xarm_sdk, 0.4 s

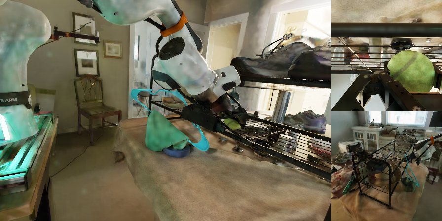R 668 -290 166, 81 4 -59, -5 100 0, 58. Camera 200 -659 316, 46 86 -23, 89 -45 7
arm.set_servo_cartesian([667.6, -289.7, 166.1, 179.9, 53.9, -177.1])
arm.set_gripper_position(561)

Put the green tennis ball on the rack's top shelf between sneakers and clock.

arm.set_servo_cartesian([665.7, -291.4, 165.3, 179.7, 53.4, -177.7])
arm.set_gripper_position(179)
